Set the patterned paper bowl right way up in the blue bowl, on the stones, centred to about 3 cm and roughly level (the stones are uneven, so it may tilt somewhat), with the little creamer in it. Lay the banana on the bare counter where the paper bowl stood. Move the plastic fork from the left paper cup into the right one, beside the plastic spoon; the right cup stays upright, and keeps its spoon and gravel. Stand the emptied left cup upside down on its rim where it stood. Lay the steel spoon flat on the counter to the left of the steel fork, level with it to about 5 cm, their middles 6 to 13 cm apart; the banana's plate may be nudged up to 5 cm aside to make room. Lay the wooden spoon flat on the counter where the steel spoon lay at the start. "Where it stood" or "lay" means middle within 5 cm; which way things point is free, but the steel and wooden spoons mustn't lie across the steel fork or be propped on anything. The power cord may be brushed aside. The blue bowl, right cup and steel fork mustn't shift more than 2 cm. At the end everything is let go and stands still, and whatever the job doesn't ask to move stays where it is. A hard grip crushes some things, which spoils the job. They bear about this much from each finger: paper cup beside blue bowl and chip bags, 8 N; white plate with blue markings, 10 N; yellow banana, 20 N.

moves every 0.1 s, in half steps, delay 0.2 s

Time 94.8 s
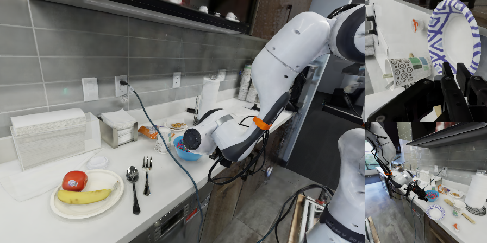C523 R564612439552546572473589463012e597488358

hold
hold
hold
R500524502487500509514
R502548500475500519514
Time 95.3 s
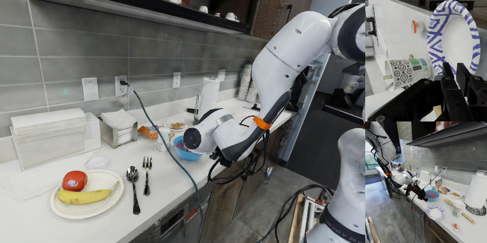C523 R564612439553546571473589463014e597488358

R508566508469500522511
R515568517471500522500
R517554519477500519500
R517544519485500513500
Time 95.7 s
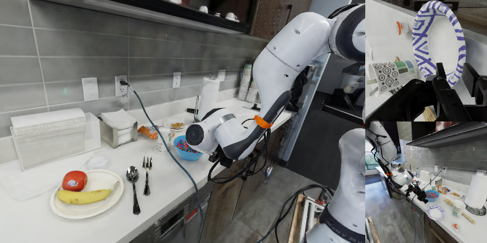C523 R564619439549558565466582453027e598488360

R513536519492498508500
R509532521496498504500
R507530522
R505528524
